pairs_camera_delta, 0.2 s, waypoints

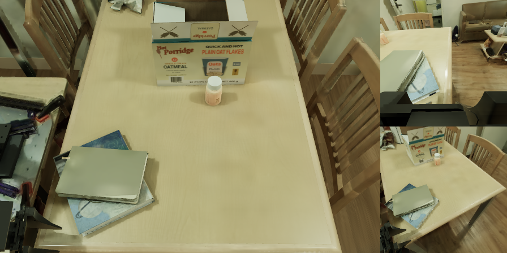R -318 268 767, 90 14 41, 9 87 -49, 50. Camera 825, 0 -57 -82

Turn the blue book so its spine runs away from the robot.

position x=+4 y=+11 z=+18 rotation rx=-3.6 ry=+1.6 rz=-0.9 grip=-1
